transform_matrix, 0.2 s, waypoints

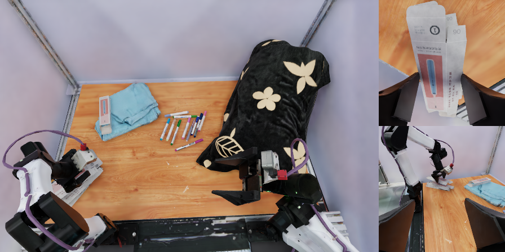R 127 -67 336, 14 96 24, 99 -14 -1, 81. L 204 455 83, 28 -17 -95, -79 -61 -12, 73. Camera -34 21 902, 49 -2 -87, -2 -100 1
right matrix: -0.026 0.990 0.142 0.127 -0.238 -0.144 0.961 -0.067 0.971 -0.009 0.239 0.336; gripper: 0.081
left matrix: 0.554 -0.785 0.277 0.204 -0.775 -0.608 -0.173 0.455 0.304 -0.118 -0.945 0.083; gripper: 0.073

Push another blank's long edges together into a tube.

right matrix: -0.028 0.990 0.141 0.126 -0.238 -0.144 0.961 -0.067 0.971 -0.007 0.240 0.336; gripper: 0.082
left matrix: 0.560 -0.781 0.278 0.205 -0.771 -0.613 -0.171 0.448 0.304 -0.118 -0.945 0.086; gripper: 0.070
